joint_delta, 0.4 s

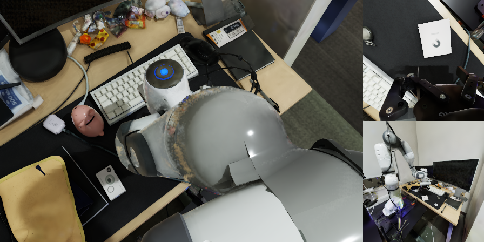R joints -20 -2 -6 -158 -3 156 -61, 342 -173 78, -3 0 -100, -59 81 2, 88. Camera 125 12 936, 25 -25 -93, -71 -71 0

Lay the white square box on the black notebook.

R479495459451521559350501
